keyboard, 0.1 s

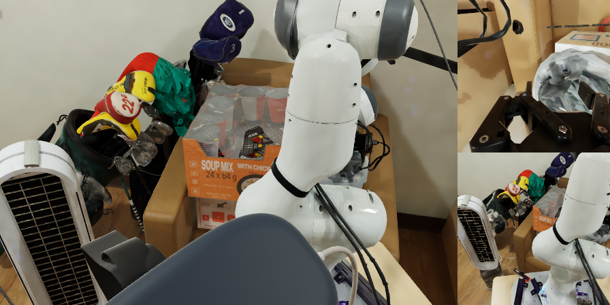R 355 880 986, 31 94 11, -90 26 34, 70. Camera 1045, 0 66 75, 100 0 0

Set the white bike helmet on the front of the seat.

> d7 f6 w8 x5
